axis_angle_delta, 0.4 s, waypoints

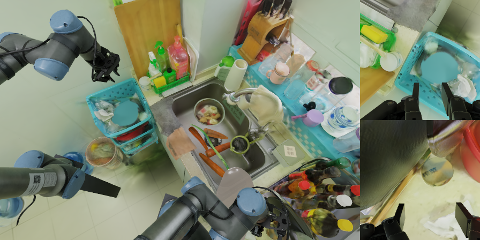R 103 -645 97, -5 -48 -88, -99 11 -1, 65. L 445 129 304, 20 -7 -98, -95 25 -21, 30. Camera 26 -315 945, 43 14 -89, 31 -95 0

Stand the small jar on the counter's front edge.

right position: -2.2 -3.0 -1.2; rotation: -0.61 0.44 0.66 1.6; gripper: 6.4
left position: 0.0 0.0 0.1; rotation: -0.24 -0.01 0.97 0.1; gripper: 3.1
